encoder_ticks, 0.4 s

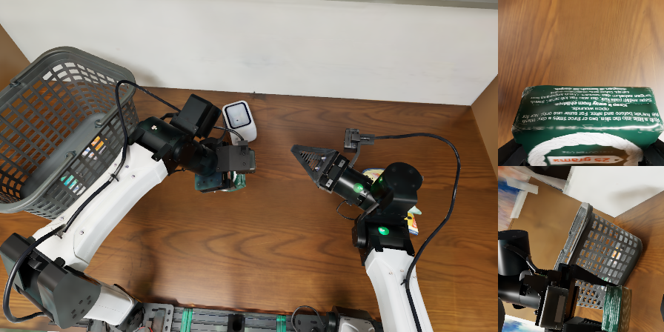R joints -4 62 40 20 -61 63, 310 -119 332, 55 84 -2, 35 -26 -90, 91. L joints -28 93 90 -64 20 53, 303 29 236, 17 -46 -87, -98 -13 -12, 56. Camera 1 -30 847, 48 2 -88, 7 -100 1
2000,2755,2506,2280,1357,2768,91,1732,3103,3073,1317,2275,2655,56

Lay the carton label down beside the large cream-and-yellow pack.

2114,2787,2378,2706,1428,3154,92,1792,3058,3180,1318,2500,2731,46
